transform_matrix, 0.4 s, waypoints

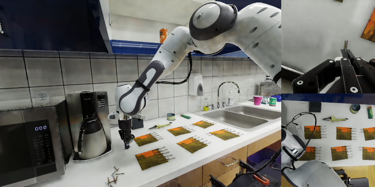R 536 336 48, -1 0 -100, -96 -29 1, 5. Camera -46 487 424, 91 -39 -13, -40 -91 -5
matrix: 0.287 -0.958 -0.009 0.536 -0.958 -0.287 -0.001 0.336 -0.002 0.009 -1.000 0.048; gripper: 0.005

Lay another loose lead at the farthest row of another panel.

matrix: 0.130 -0.992 -0.002 0.631 -0.992 -0.130 0.000 0.289 0.000 0.001 -1.000 0.046; gripper: 0.000
